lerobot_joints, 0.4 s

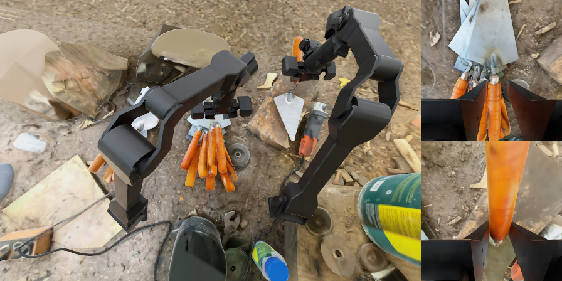R joints -16 135 117 -69 -8 -15, 458 -332 151, 9 12 -99, 0 -99 -12, 22. L joints -41 122 96 -65 0 -45, 300 -37 152, -2 0 -100, 7 -100 0, 30. Camera 65 15 695, 27 -4 -96, -1 -100 4
{"right_j1.pos": -15.6, "right_j2.pos": 134.5, "right_j3.pos": 116.6, "right_j4.pos": -68.9, "right_j5.pos": -8.0, "right_j6.pos": -15.1, "right_grip.pos": 25, "left_j1.pos": -41.2, "left_j2.pos": 121.6, "left_j3.pos": 95.8, "left_j4.pos": -65.2, "left_j5.pos": 0.4, "left_j6.pos": -45.1, "left_grip.pos": 35}

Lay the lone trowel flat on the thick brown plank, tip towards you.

{"right_j1.pos": -16.0, "right_j2.pos": 134.6, "right_j3.pos": 116.6, "right_j4.pos": -68.4, "right_j5.pos": -7.9, "right_j6.pos": -12.4, "right_grip.pos": 0, "left_j1.pos": -41.2, "left_j2.pos": 121.6, "left_j3.pos": 95.8, "left_j4.pos": -65.2, "left_j5.pos": 0.4, "left_j6.pos": -45.1, "left_grip.pos": 35}
